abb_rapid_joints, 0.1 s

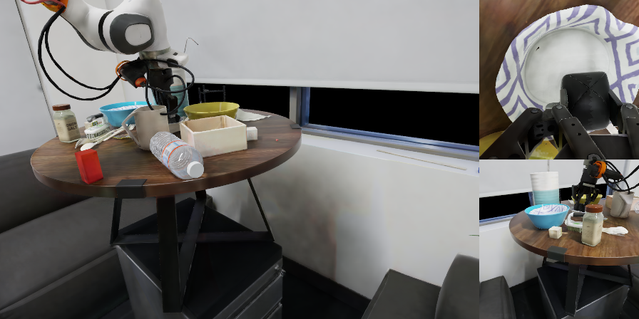R joints -2 9 8 -117 8 138 18, 630 85 36, 20 16 -97, 28 94 21, 43. Camera 75 -612 221, 74 56 -37, 59 -81 -4
MoveAbsJ [-1.9,8.9,7.6,-116.5,8.5,137.7,18.2], vmax, fine, tool0;
g_MoveTo 42.5;

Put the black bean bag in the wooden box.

MoveAbsJ [-2.3,4.7,7.2,-115.1,8.7,132.0,18.1], vmax, fine, tool0;
g_MoveTo 1.8;
